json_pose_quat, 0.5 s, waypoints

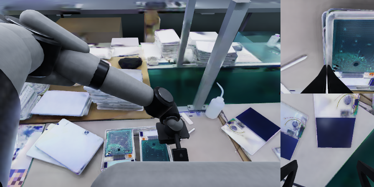R 393 -500 234, -1 0 -100, 87 50 -1, 89. L 303 -51 91, 0 0 -100, -10 100 0, 2. Base. Camera 63 60 600, 70 0 -71, 0 -100 0
{"right": {"position": [0.393, -0.500, 0.234], "rotation": [0.004, -0.502, -0.865, 0.005], "gripper": 0.089}, "left": {"position": [0.303, -0.051, 0.091], "rotation": [0.002, 0.048, -0.999, -0.001], "gripper": 0.002}, "base": [0.000, 0.000, 0.000]}

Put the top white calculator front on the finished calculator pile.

{"right": {"rotation": [0.004, -0.503, -0.864, 0.005]}, "left": {"position": [0.309, -0.049, 0.121], "rotation": [-0.005, 0.049, -0.999, -0.003], "gripper": 0.000}}
